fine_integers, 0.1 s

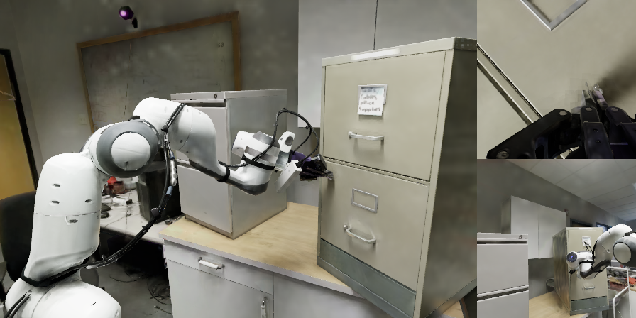R 729 -313 390, 56 -73 -38, 31 61 -73, 2. Camera -190 -546 674, 81 53 -23, 54 -84 -4
72948,-31332,38968,136,21641,-11422,159

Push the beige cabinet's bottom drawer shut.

74162,-32531,38416,510,21724,-11277,173
